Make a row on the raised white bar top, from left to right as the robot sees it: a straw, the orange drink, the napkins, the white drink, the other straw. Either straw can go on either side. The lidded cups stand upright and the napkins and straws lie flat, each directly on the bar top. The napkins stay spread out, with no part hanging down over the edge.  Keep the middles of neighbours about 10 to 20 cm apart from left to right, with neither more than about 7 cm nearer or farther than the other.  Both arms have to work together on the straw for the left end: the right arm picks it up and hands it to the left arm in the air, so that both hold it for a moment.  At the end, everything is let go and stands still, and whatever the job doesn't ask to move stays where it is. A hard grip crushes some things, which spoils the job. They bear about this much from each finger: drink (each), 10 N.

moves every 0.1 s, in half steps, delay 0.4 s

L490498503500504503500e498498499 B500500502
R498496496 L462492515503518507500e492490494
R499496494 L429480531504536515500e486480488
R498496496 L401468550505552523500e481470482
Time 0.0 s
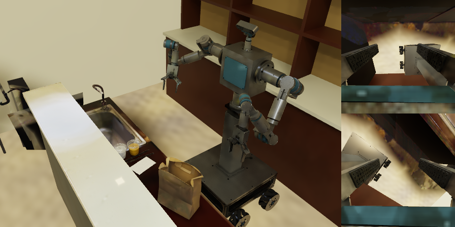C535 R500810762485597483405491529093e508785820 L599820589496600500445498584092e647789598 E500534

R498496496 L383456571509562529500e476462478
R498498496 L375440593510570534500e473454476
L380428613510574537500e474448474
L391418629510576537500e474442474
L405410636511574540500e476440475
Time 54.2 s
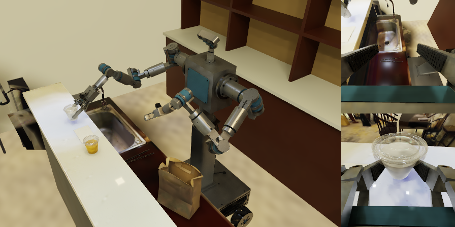C535 R346783645435556448437500578064e440779744 L475767620463567564587500550092e566754540 E500534

R502520501
R500518500
R498516499
R500510500500500500512
R502502501501500498512e511506483
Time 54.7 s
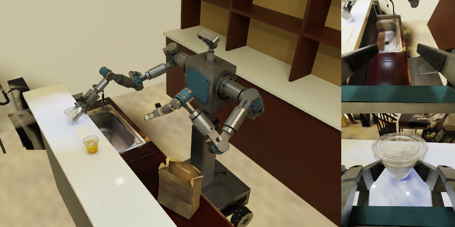C535 R346788645435555448438500578064e444783743 L475767620463567564587500550092e566754540 E500534

R500500500500500500526e512506479
R500500500500500500520
R508496506500500500513
R514488512
R515488513
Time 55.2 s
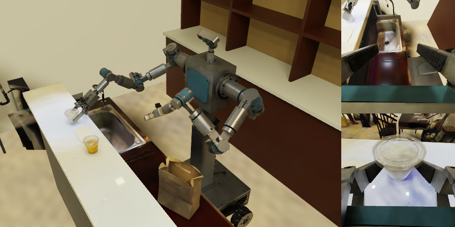C535 R345789645434555448438499578073e445784742 L475767620463567564587500550092e566754540 E500534

R515488513e508506491
R515486513e511506488
R515488513
R515486513
R515486513
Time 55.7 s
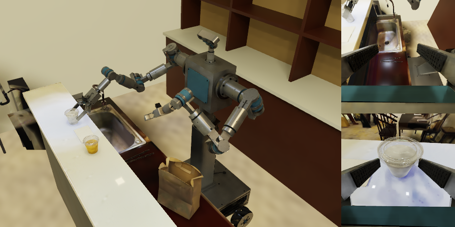C535 R348788646434554448438499578092e446786742 L475767620463567564587500550092e566754540 E500534

R514486512
R511484512
R511482512e505500486
R514484512e506500485
R514482512
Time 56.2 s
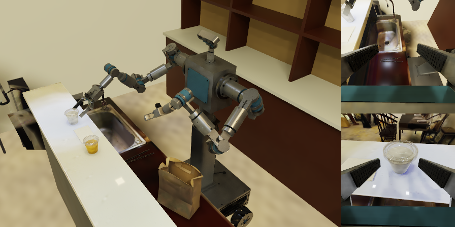C535 R353783650434554448437499578092e447787742 L475767620463567564587500550092e566754540 E500534

R512484511
R512482511
R511482512
R511482512e503496485
R512482511e505496482
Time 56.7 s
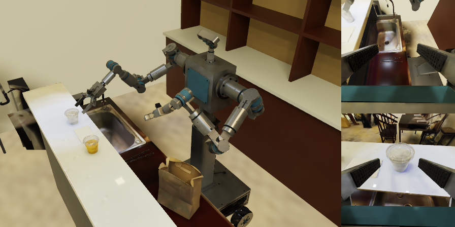C535 R356779653434554448437499578092e448787741 L475767620463567564587500550092e566754540 E500534

R513484509501500498460
R512482511501500498460
R512480511500500500460
R511482512500500500461
R504492508500500500478
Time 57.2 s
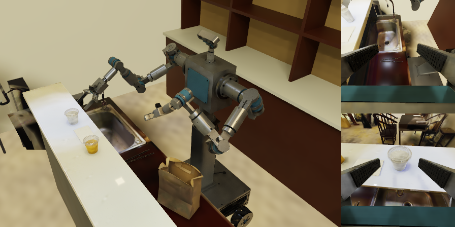C535 R360774656435555448438500578086e448786740 L475767620463567564587500550092e566754540 E500534

R501498503500500500491e507502490
Re507502490
hold
hold
hold
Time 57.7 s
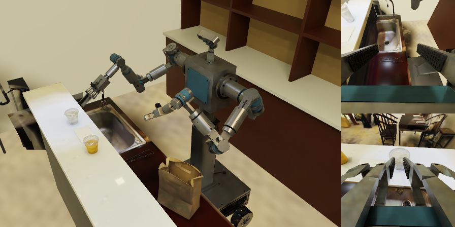C535 R362769658434555448437499578021e446784739 L475767620463567564587500550092e566754540 E500534

hold
hold
hold
R538524483504500498500e515514488
R629568450508502491500e549540468
R692590435510502490500e576556455
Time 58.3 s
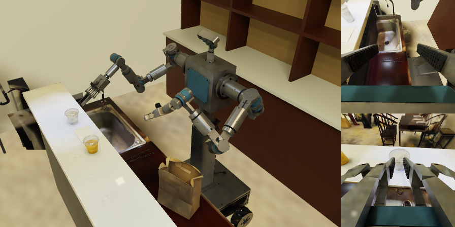C535 R362769658435555448437500578021e448785737 L475767620463567564587500550092e566754540 E500534

R660566454504500493500e567546466
R571528481e531520487
R511506498
hold
hold
hold
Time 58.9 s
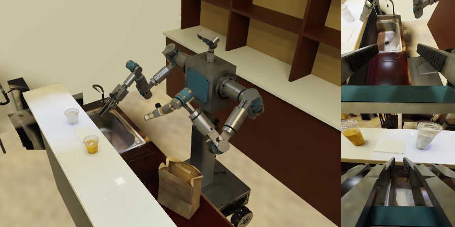C535 R394783647437561451438499579021e459794731 L475767620463567564587500550092e566754540 E500534

R511520495503502499500e508508498
R538572483507504497500e537530503
R579632469509506494500e570556511
R620668463510506492500e600570520
R657676462509502494500e619572528
R678654462505496496500e626562532
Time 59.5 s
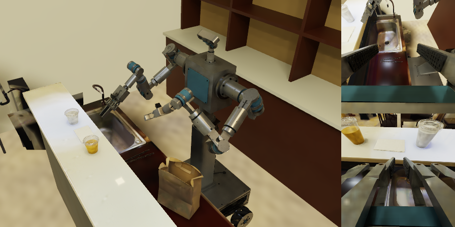C535 R396787646437562453440499580021e463796731 L475767620463567564587500550092e566754540 E500534

R681624469502494497500e620548533
R654586477497494498500e596532529
R598544484497496498500e559516521
R539518495e523506506
R506502499
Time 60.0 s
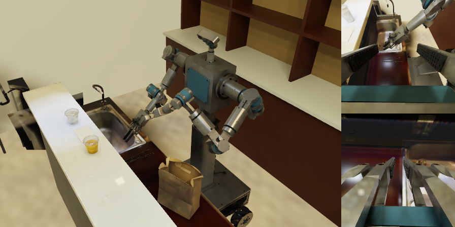C535 R433828637439568458442497581021e488811737 L475767620463567564587500550092e566754540 E500534

hold
hold
hold
R495510497
R489520495
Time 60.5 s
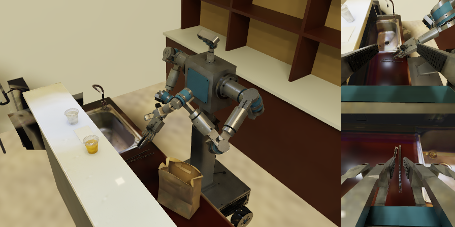C535 R452837634441568456439499579021e501815740 L475767620463567564587500550092e566754540 E500534

R486522495
R487522494
R487522494
R487522494
R489524495
R489524495
R492524497
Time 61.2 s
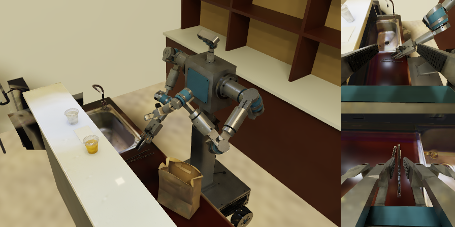C535 R448841633441567456440499580021e500815742 L475767620463567564587500550092e566754540 E500534

R496526499
R500520500
R502512501
R500510500
R500510500
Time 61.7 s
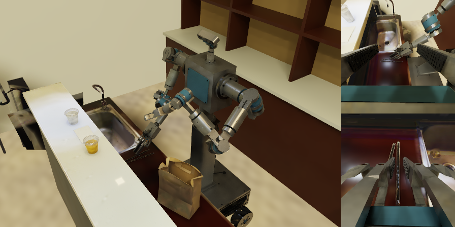C535 R445847631441567456440499580021e499816743 L475767620463567564587500550092e566754540 E500534

R500506500499500502495
R500502500499500502495
R500500500500500500495
R501500498500500500495
R501500498500500500495
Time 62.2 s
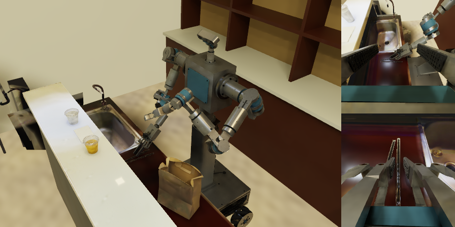C535 R445850631441567455440500580021e499816744 L475767620463567564587500550092e566754540 E500534

R500500500500500500495
R500500500500500500495
R500500500500500500495
R500500500500500500495
R500500500500500500495
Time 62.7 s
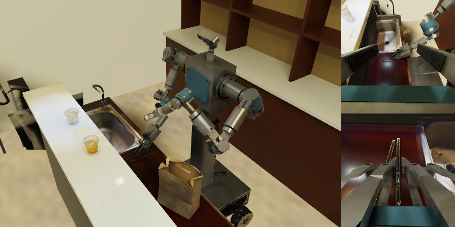C535 R445851631440567455440499580012e499816745 L475767620463567564587500550092e566754540 E500534

hold
hold
R500496500
R500490500500500500509
R500482500
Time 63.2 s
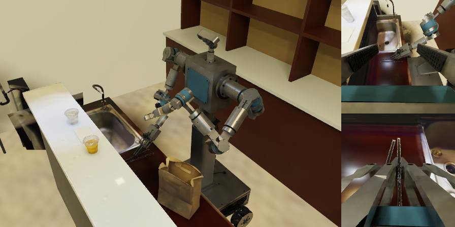C535 R445851631440567455440499580005e499816745 L475767620463567564587500550092e566754540 E500534

R500478500
R500476500
R500476500
R501476498
R501474498
R500474500
R500476500
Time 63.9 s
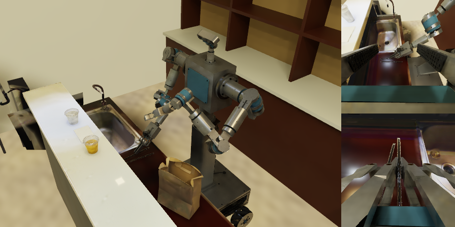C535 R445846632440567456440499580005e499816743 L475767620463567564587500550092e566754540 E500534

R500486500
hold
hold
hold
R486494510501502498500e489498502
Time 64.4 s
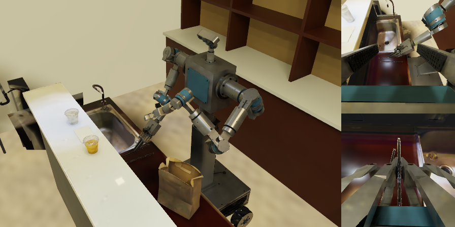C535 R445840631440567456440499580005e498815740 L475767620463567564587500550092e566754540 E500534

R444476539503506495500e463494504
R399446574504508491500e430486510
R375412601502508489500e405476515
R372380616500506493500e390464519
R388354622495500497500e387454524
R408342624495496504500e390446529
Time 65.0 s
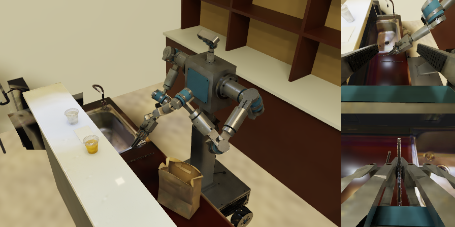C535 R438836637442570458442500581005e492813741 L475767620463567564587500550092e566754540 E500534

R441356612496492509500e406446528
R462384588497492512500e430454525
R480430554499494509500e459470518
R493474522e484488506
R499494504
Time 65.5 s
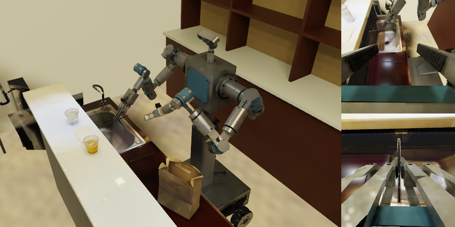C535 R411804665444571458442502582005e466804745 L475767620463567564587500550092e566754540 E500534

hold
hold
hold
R488496499499502502500e499498497
R456478497494504501500e495494487
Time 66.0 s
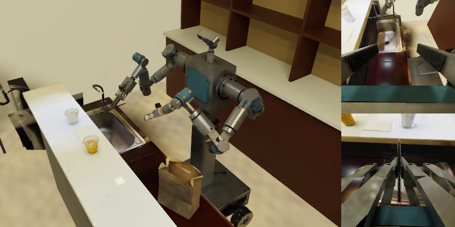C535 R406788678442568455439500579005e457797749 L475767620463567564587500550092e566754540 E500534

R420458496492508502500e490484472
R386444500489512502500e487476459
R362440508488514504500e485470454
R347448519491514503500e484464448
R345466525494512501500e484458445
R352486525496510499500e487454445
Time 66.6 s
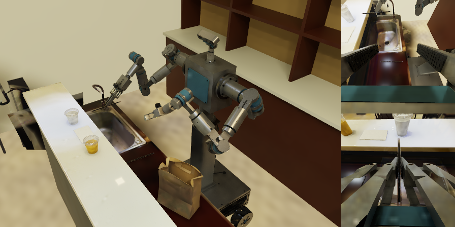C535 R393782678439565455442502581005e455795745 L475767620463567564587500550092e565754540 E500534

R367506518499508497500e488452446
R390526505503502495500e489450449
R412538494508496496500e493452454
R436546481509492494500e495456461
R456540472509490497500e498464467
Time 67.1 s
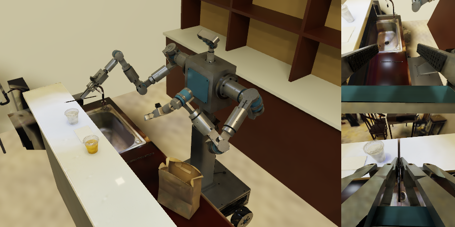C535 R353773683433561458450505587005e451784731 L475767620463567564587500550092e565754540 E500534

R472530474506492499500e499474477
R486518481503496499500e500486486
R496506492e499494494
hold
hold
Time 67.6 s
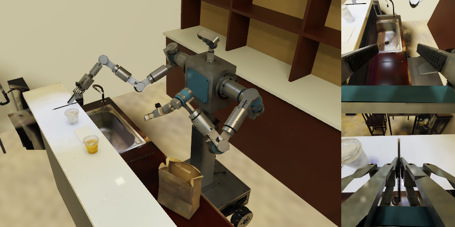C535 R334783680438567459445500584005e449773721 L475767620463567564587500550092e565754540 E500534

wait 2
R493508496
R485516490
R483520489
R485518490501498498500
R490520493
R492522494e497514515
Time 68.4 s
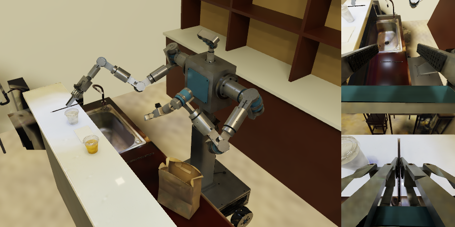C535 R332785678438567459444499583005e449772719 L475767620463567564587500550092e565754540 E500534

R497520498e499516516
R499514502
R500510500500500500514
R501508498
R500504500500500500513
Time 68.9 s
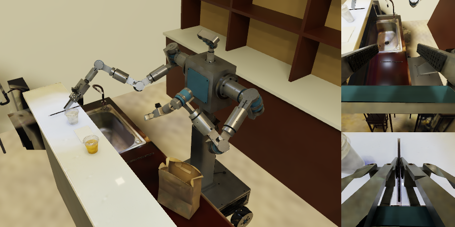C535 R328790675439568459444500583005e448772721 L475767620463567564587500550092e565754540 E500534

R500500500500500500506
R502488501
R505478503
R508476506e492500509
R510476507e492502512
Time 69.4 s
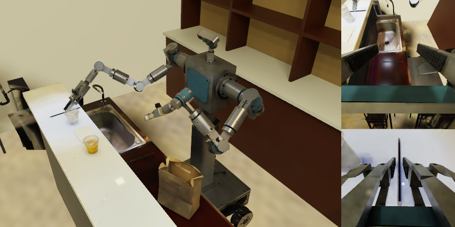C535 R328793676439568459444499583019e448773722 L475767620463567564587500550092e565754540 E500534

R510476510
R512478508
R512478508
R513478509
R508488503
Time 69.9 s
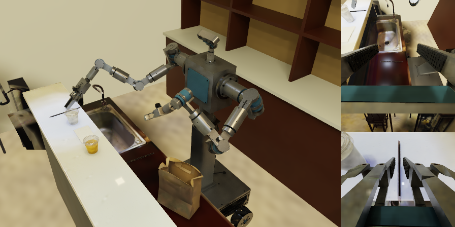C535 R330789677439568459444499583021e447773723 L475767620463567564587500550092e565754540 E500534

hold
hold
hold
R508498498e503506499
R532492493500504500500e510518500
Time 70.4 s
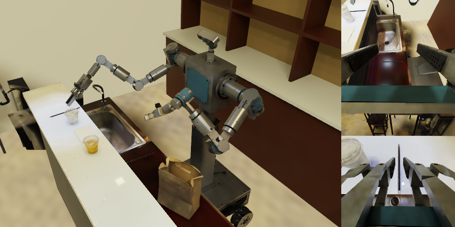C535 R333783679439568459444499583021e447772723 L475767620463567564587500550092e565754540 E500534

R562488479502508501500e522534500
R595488463502508501500e529546500
R624492449502506501500e534550504
R644504438e537552506
R654514438e538550509
R648520446500496500500e535544509
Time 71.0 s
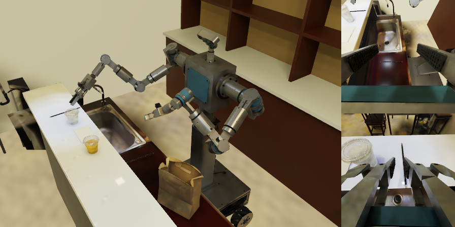C535 R339781677437567461447499585021e449775723 L475767620463567564587500550092e565754540 E500534

R623522458e529536507
R576518477e518522505
R528508490e508508503
R506502499
hold
